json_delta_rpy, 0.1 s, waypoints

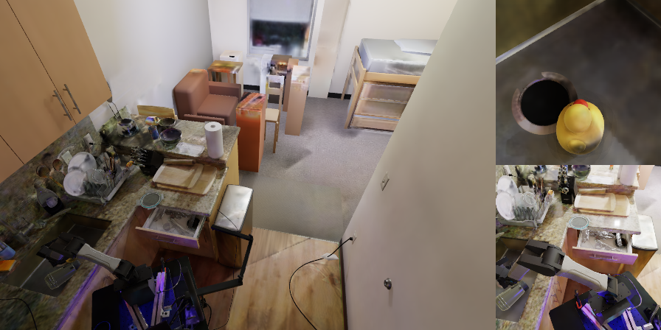R 375 416 -23, 69 21 -69, 29 -96 1, 68. Camera -786 -352 1499, 67 -29 -68, -40 -92 0

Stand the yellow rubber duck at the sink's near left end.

{"arm": {"position": {"x": 1.8, "y": 1.8, "z": -16.6}, "rotation": {"roll": -0.9, "pitch": 0.3, "yaw": 0.0}}}
